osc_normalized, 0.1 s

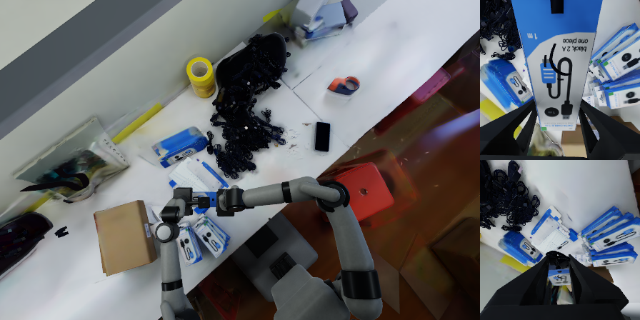R 437 -20 239, 24 8 -97, -72 69 -12, 33. L 530 85 213, 1 -17 -98, -75 65 -12, 61. Camera 392 -71 1295, 11 -10 -99, -66 -75 0

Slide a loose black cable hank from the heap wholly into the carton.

[0.000, 0.000, 0.000, 0.000, 0.000, 0.000, 0.74, 0.000, 0.000, 0.000, 0.000, 0.000, 0.000, -0.02]
